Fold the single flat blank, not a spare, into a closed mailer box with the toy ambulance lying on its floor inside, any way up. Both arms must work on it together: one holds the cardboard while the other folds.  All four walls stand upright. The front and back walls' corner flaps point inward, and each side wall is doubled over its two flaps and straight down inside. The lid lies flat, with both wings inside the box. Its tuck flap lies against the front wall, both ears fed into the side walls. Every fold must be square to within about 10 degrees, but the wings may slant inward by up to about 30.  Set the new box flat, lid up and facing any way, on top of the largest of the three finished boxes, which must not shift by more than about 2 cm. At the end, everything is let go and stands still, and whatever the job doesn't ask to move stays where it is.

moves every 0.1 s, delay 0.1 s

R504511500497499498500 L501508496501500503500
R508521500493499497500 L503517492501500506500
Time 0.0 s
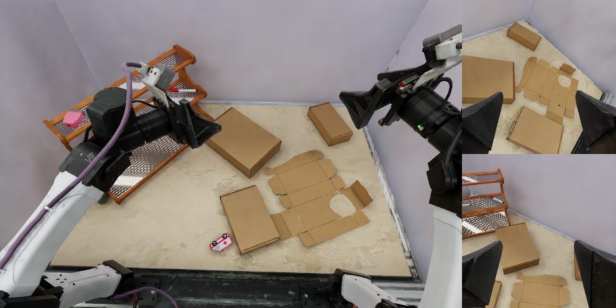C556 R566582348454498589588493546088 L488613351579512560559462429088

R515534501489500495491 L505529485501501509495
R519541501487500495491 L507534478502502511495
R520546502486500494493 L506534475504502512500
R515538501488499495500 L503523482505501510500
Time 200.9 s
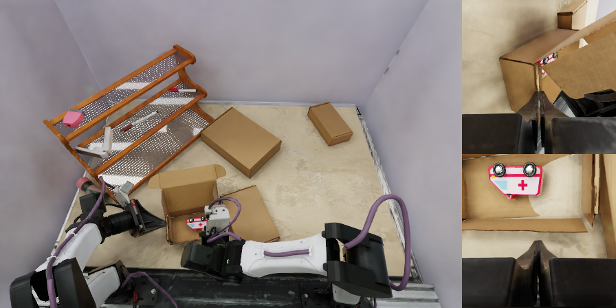C556 R488704308475569568597521515000 L450700321576546546549413506000

L501500506498498501500
L497506506498497502500
L496510506499497503500
L497510506499497503500
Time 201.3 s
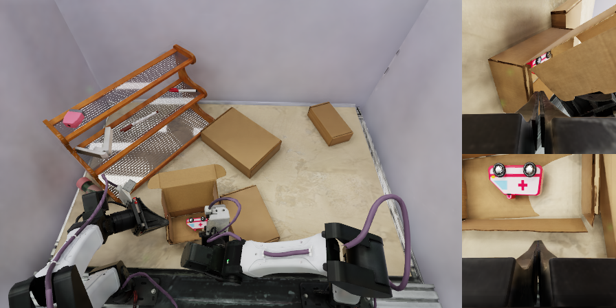C556 R488704308475569568597521515000 L451698322577545545548412505000

L497512504498497503500
L497513504498497503500
L497514503498497503500
L497515502497497503500
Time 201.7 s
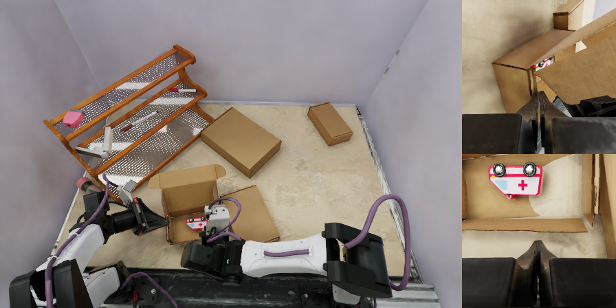C556 R488704308475569568597521515000 L452700322577544545548412505000

L497515501497497503500
L497514500496497504500
L496514500496497504500
L495514500496496505500
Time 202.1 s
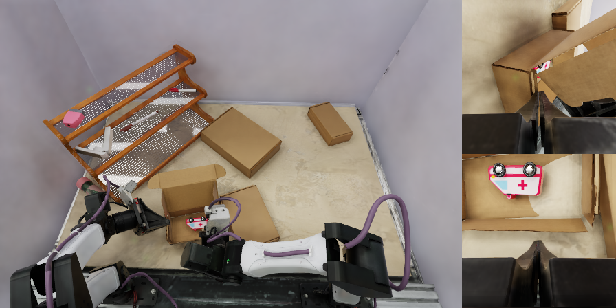C556 R488704308475569568597521515000 L452700323579543545546411505000

L496514500496496505500
L495513500496496505500
L495513500496496506500
L495513500496497506500
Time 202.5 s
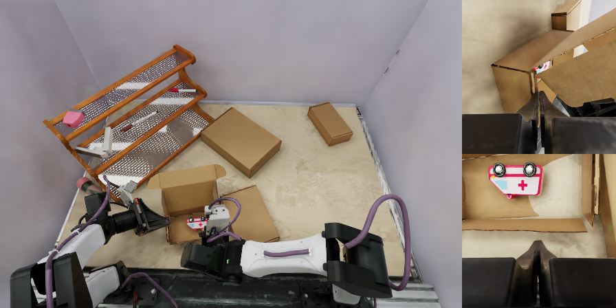C556 R488704308475569568597521515000 L452700323579542545545411505000

L496512499497497505500
L496512499497497505500
L496511499497498505500
L496511499497498506500
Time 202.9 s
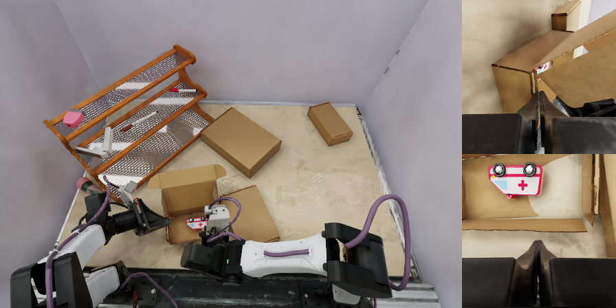C556 R488704308475569568597521515000 L452701323579542545544411505000

L495511499497498506500
L495511499497498506500
L495511499497498506500
L495511499497498506500
L496511499497498506500
L495511499497498506500
R500500502 L495511499497498506500
R500500504 L495511499497498506500
R501500508 L495511499497498506500
R502500511 L495511499497498506500
R501500510 L495511499497498506500
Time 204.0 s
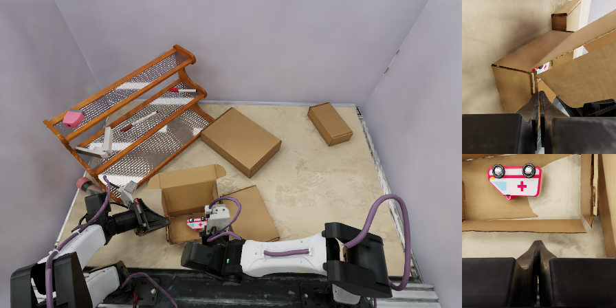C556 R488704309475569568597521514000 L452701323579542545544411506000

R500500508 L495511499497498506500
R500500506 L495511499497498506500
R500500507499497501500 L495511499497498506500
R500501505499498501500 L495511499497498506500
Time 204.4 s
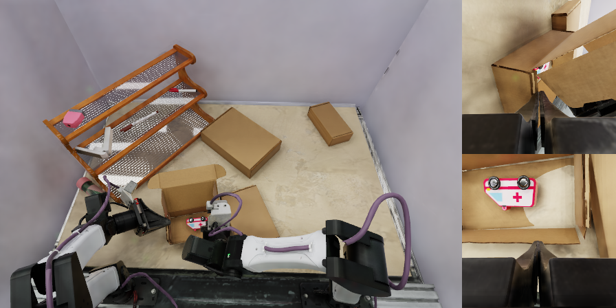C556 R489704312477568569597520513000 L452701323579542545544411506000

R501501504498498502500 L495511499497498506500
R500500503498497502500 L495511499497498506500
R500501502498497502500 L495511499497498506500
R499499501498497502500 L495511499497498506500
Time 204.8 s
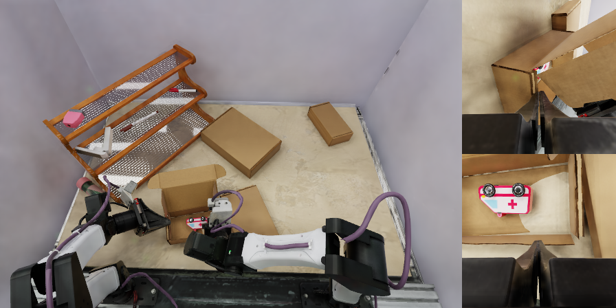C556 R490704314478568570597520512000 L452701323579542545544411506000

R497498498498497503500 L495511499497498506500
R497498497498497503500 L495511499497498505500
R497498497498497503500 L495511499497498506500
R497498497498497503500 L495511499497498506500
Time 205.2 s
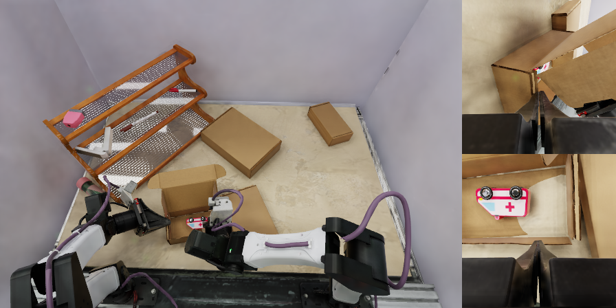C556 R491705315478568570597519513000 L452701323579542545544411506000

R497497497498498503500 L495511499497498506500
R496495498498498503500 L495511499497498506500
R496494499 L495511499497498505500
R498495500 L495511499497498506500
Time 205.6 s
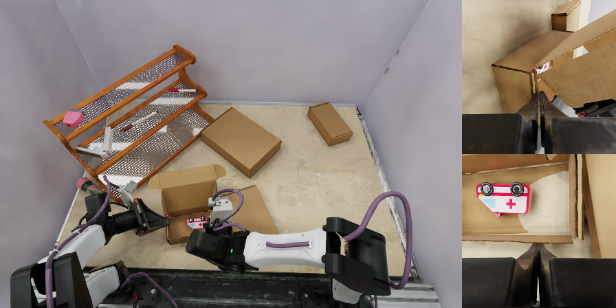C556 R490705314475569568597521514000 L452701323579542545544411506000

R499498500 L495511499497498506500
L495511499497498506500
L495511499497498506500
L495511499497498506500
L495511499497498506500
R503500496 L495511499497498506500
R505498492 L495511499497498506500
R513491489496498502500 L495511499497498505500
R522484488493496505500 L495511499497498506500
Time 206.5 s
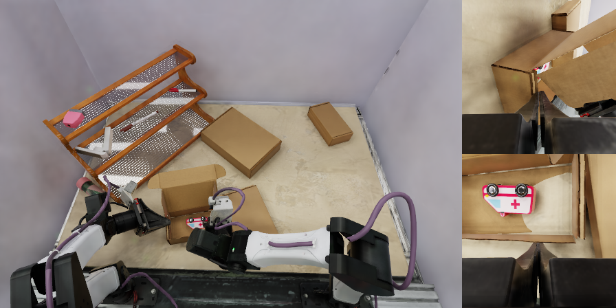C556 R490704314474569567596522515000 L452701323579542545544411506000

R531474493487494510500 L495511499497498506500
R535467500484492515500 L495511499497498506500
R532471511483492518500 L495511499497498506500
R526478514484489519500 L495511499497498506500
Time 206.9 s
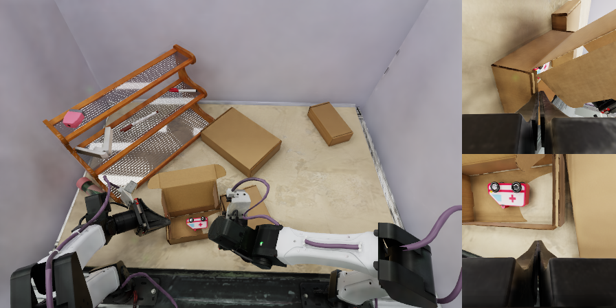C556 R499694314462570561592538514000 L452701323579542545544411506000

R513490515485487520500 L495511499497498506500
R502497517487486523500 L495511499497498506500
R496498519488486525500 L495511499497498506500
R493495520489486527500 L495511499497498506500
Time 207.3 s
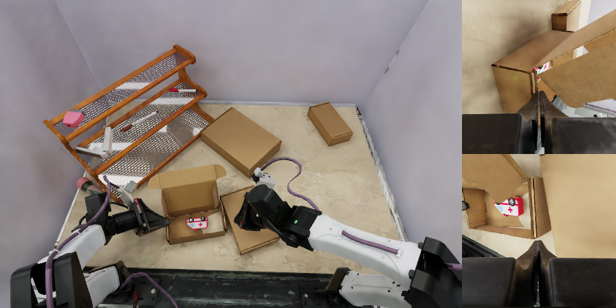C556 R509691323448569551582556509000 L452701323579542545544411506000

R489490525491486529500 L495511499497498506500
R488491529493487530500 L495511499497498506500
R482496531494488528500 L495511499497498506500
R478497532496489527500 L495511499497498506500
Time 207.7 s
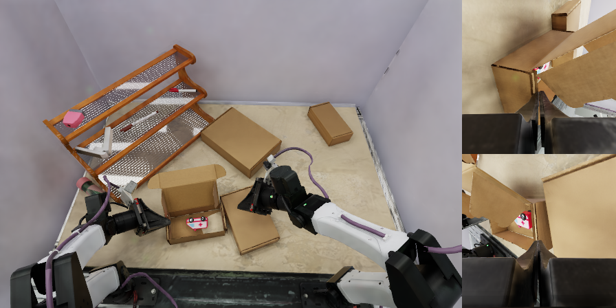C556 R511692334431558543566575505000 L452701323579542545544411505000

R475494527498491524500 L495511499497498506500
R474494531499493524500 L495511499497498506500
R473491537500495524500 L495511499497498506500
R474490539501497522500 L495511499497498506500
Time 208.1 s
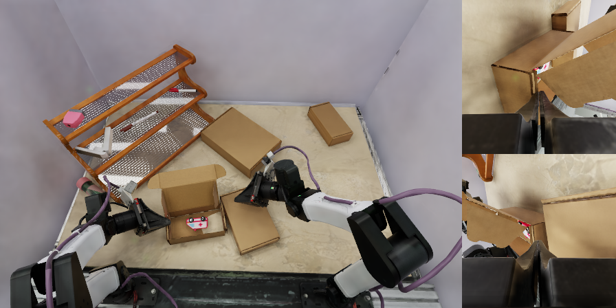C556 R507698343420548537552586501000 L452701323579542545544411505000

R477492534501498518500 L495511499497498506500
R480492526501498515500 L495511499497498505500
R476490517501498511500 L495511499497498505500
R473493511501499508500 L495511499497498506500
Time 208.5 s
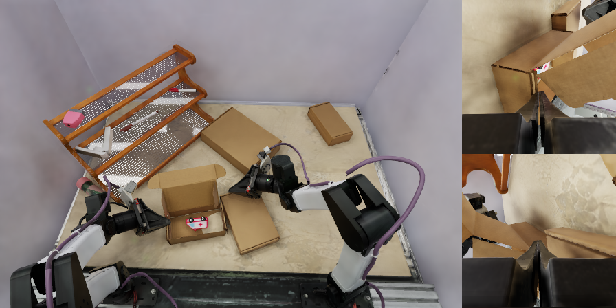C556 R503701351415539537541591499000 L452701323579542545544411505000

R477493505501499506500 L495511499497498506500
R476494502501499505500 L495511499497498506500
R477496502501499503500 L495511499497498506500
R478497503 L495511499497498506500
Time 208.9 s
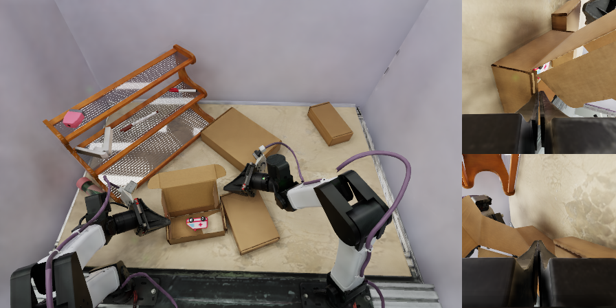C556 R498700352413534536537593500000 L452701323579542545544411505000

R479497504 L495511499497498506500
R482498504 L495511499497498506500
R484499504 L495511499497498506500
R484500503 L495511499497498506500
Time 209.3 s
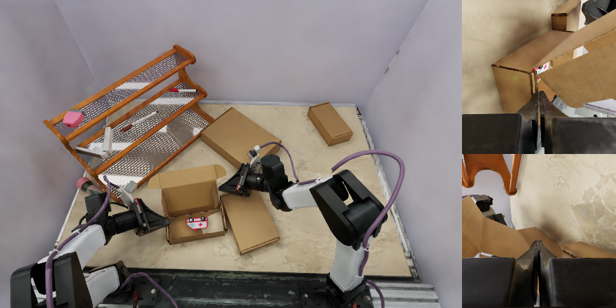C556 R494700352413534535537593501000 L452701323579542545544411505000

R483500502500499502500 L495511499497498506500
R484499502 L495511499497498506500
R486498503 L495511499497498506500
R490498504 L495511499497498505500
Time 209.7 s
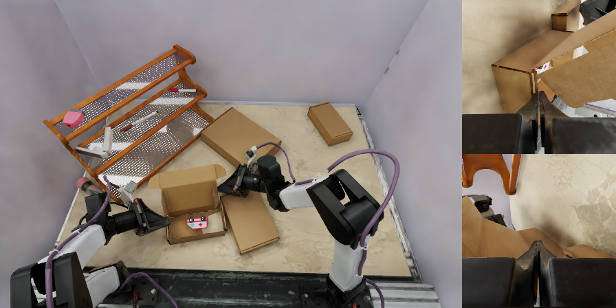C556 R492700352413534535537593500000 L452701323579542545544411505000

R491499504 L495511499497498506500
R491498504 L495511499497498506500
R491499504 L495511499497498506500
R492498503 L495511499497498506500
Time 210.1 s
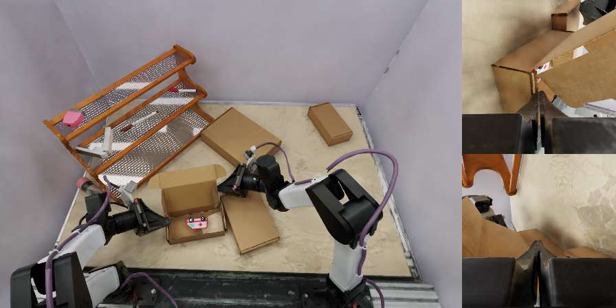C556 R491700352413534535536593500000 L452701323579542545544411505000

R495498501 L495511499497498506500
R498498501 L495511499497498506500
L495511499497498506500
L495511499497498506500
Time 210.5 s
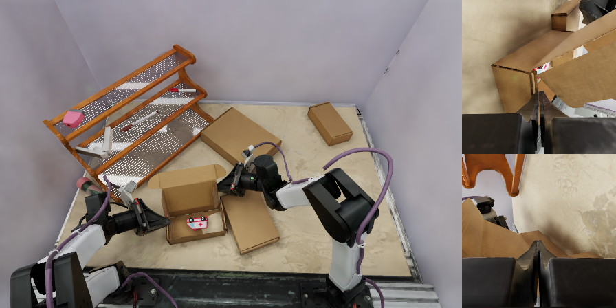C556 R489700353412533535535594501000 L452701323579542545544411505000

L495511499497498506500
L495511499497498506500
L495511499497498506500
R505501500 L495511499497498506500
R510501499501499500500 L495511499497498506500
R523503499 L495511499497498506500
R534504499501500498500 L495511499497498506500
R539507488501502494500 L495511499497498506500
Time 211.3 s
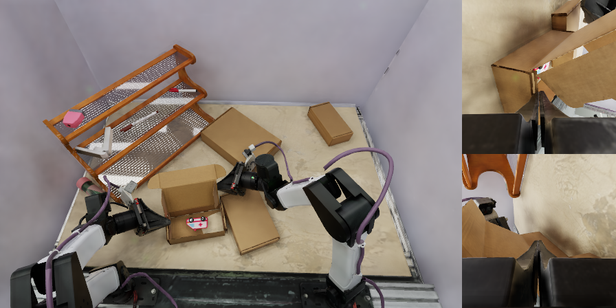C556 R491700354412532536535594501000 L452701323579542545544411505000

R537505475503503490500 L495511499497498506500
R527499462506503485500 L495511499497498506500
R521497459508505481500 L495511499497498506500
R514501461509506476500 L495511499497498505500
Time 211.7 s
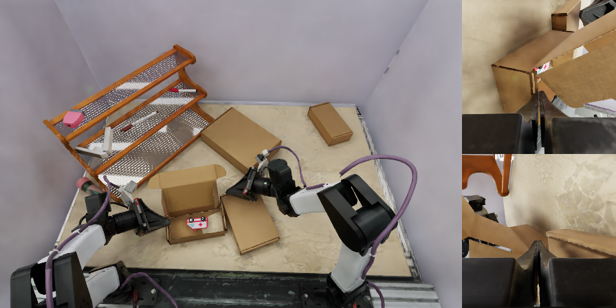C556 R501702350416537539540592499000 L452701323579542545544411505000

R512509463508507473500 L496511498496498505500
R509514468506507473500 L497507496496498505500
R508518471505507475500 L497502495495498505500
R505519477503506481500 L498498494496498505500
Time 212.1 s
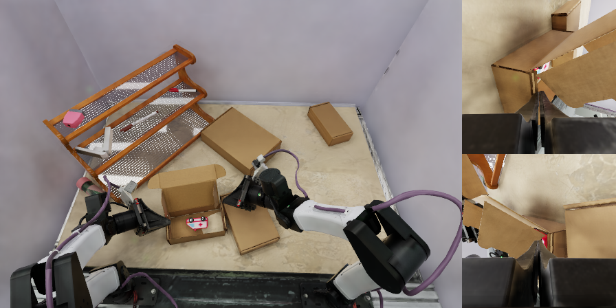C556 R498696338425547547557582509000 L452701323578542545545411505000

R501516483502504487500 L499493493496498504500
R503512491501503492500 L498493494497500503500
R505508496501502495500 L497493495
R507511499500502496500 L489490499498500499500
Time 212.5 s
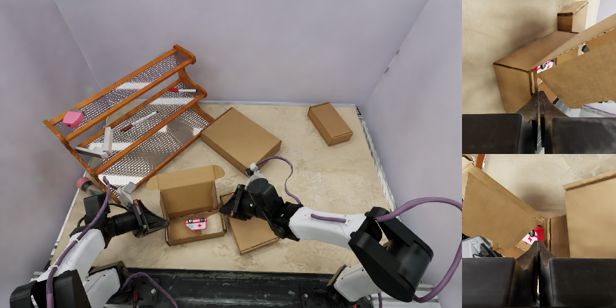C556 R496698333431553549565575510000 L451701321575547546550414508000

R506515499500501497500 L483486502499498498500
R506517498500501497500 L482481508502494498500
R506518497500501497500 L486476512506492499500
R507517496500501497500 L492473514509492500500
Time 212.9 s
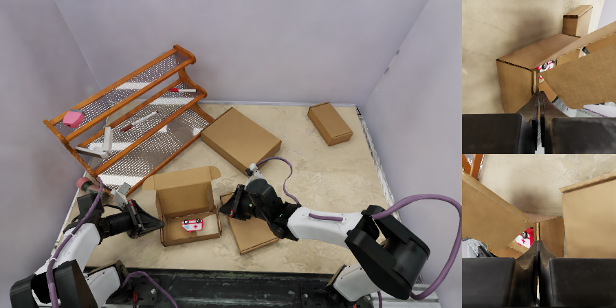C556 R496700334432553550566575509000 L447700321572550547550415514000

R507516495 L494471516509491499500
R507514495 L496475513507493496500
R508513495499500497500 L498478512505494495500
R508512494499500497500 L499480510505494495500
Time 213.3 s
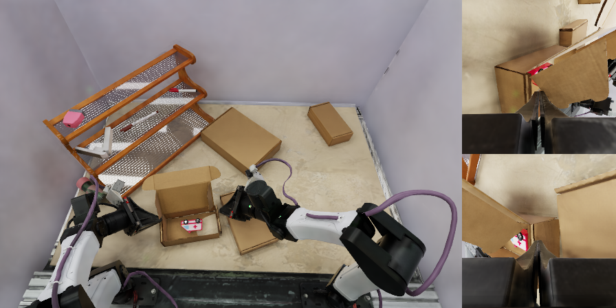C556 R496701334432553551566575509000 L445696324567550555553416512000

R508512494499500497500 L500478510507494496500
R508513494499500497500 L500476510509494497500
R508513494498500497500 L501477510508495496500
R508513494498500496500 L502481507506498496500
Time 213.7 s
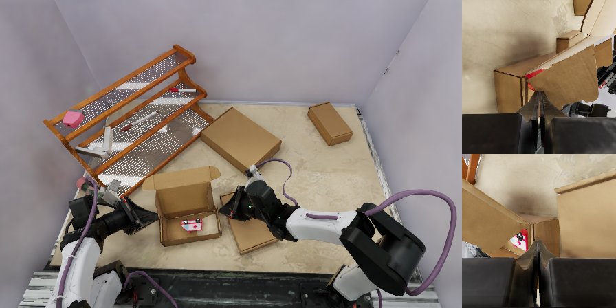C556 R496702334432553551566575509000 L445694325562548561552416513000

R508512494498500496500 L503485505505500496500
R508512494498500497500 L504486503505502496500
R508511494499500497500 L504486503505502496500
R506508496 L504485503505503496500
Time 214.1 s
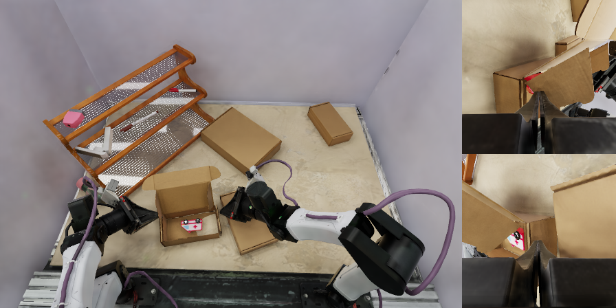C556 R497703333433555550567574508000 L444694326561548563552416514000

R503503499 L504484504505503496500
L504484504505503496500
R500498501 L504485504505502496500
L504485503505503497500
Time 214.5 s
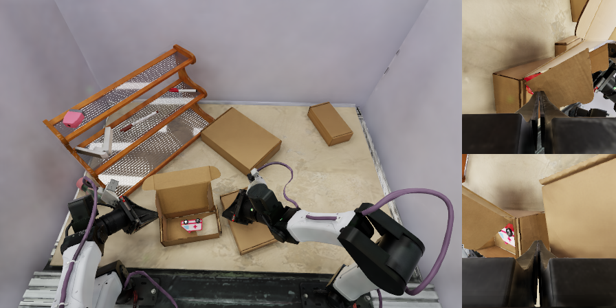C556 R498705332434556550568573507000 L444694326561547564551415514000

L503487502504502497500
L502490501503502499500
L501493501
L500497501
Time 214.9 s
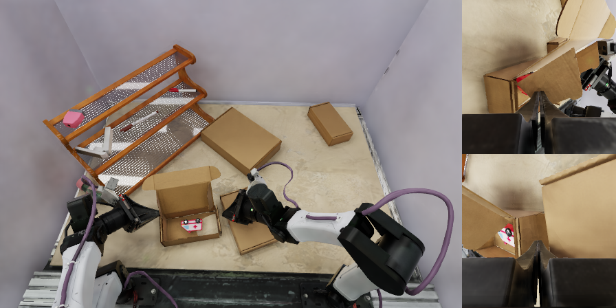C556 R499705332434556550568573508000 L445691326563543564549414510000

R499498500
hold
R499498500
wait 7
R500496500499500499500
R501493500
R497486499
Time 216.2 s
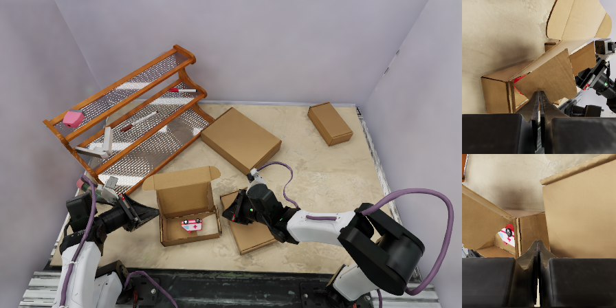C556 R498705332434556550568573508000 L445690327564543564549413509000

R492480500
R485481500
R480486500499501500500
R485494499
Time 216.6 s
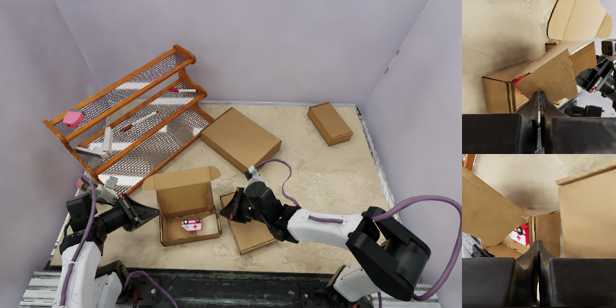C556 R496700332433555550568573510000 L445690327563543564550414509000

R491500500498502499500
R496506502497502499500
R498509504497502499500
R497514503497502499500
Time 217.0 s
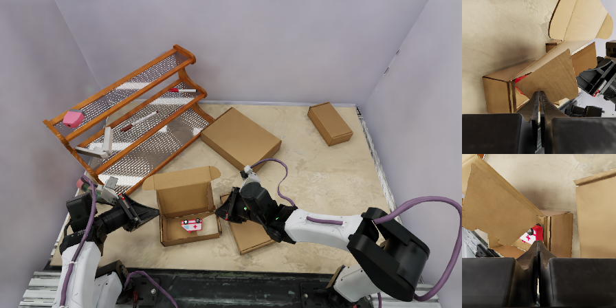C556 R493698331433554551567573512000 L445690327563543564550414509000

R497517503
R498517503
R499517502
R500515500
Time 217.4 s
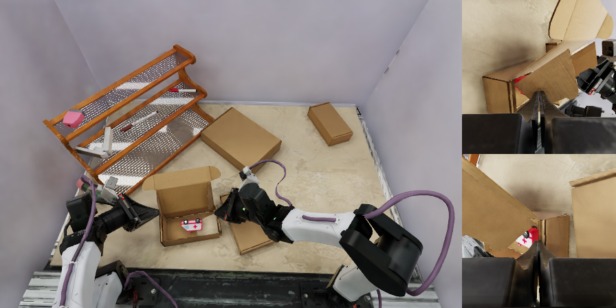C556 R492701332433554551567573511000 L445690327563543564550414509000

R502515499497501499500 L501500500
R503515499496501498500
R504515498496501497500 L503500499
R503515498496501497500 L504500499500499499500
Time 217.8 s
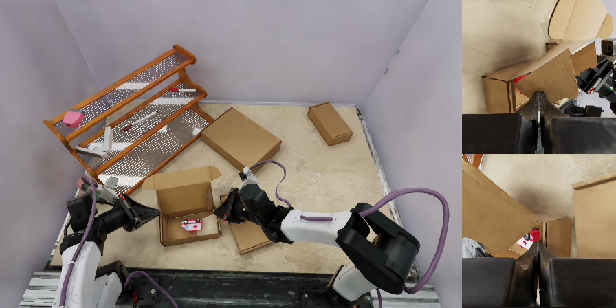C556 R492701332432552552566574512000 L445690326563543564550414509000

R504515498496501497500 L506499498
R504515498496501497500 L507500498
R504515498496501497500 L505501499
R504515498496501497500 L502502500
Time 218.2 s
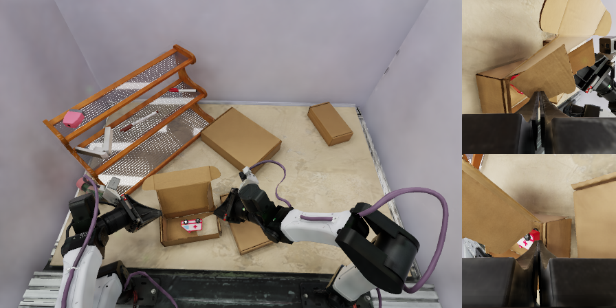C556 R492701332432552552566574511000 L448689325564543564549413509000

R505514497496500496500 L500502501501499501500
R505513497497500496500 L499502502
R506512497497500496500 L499502501
R506511497497500496500 L499502501
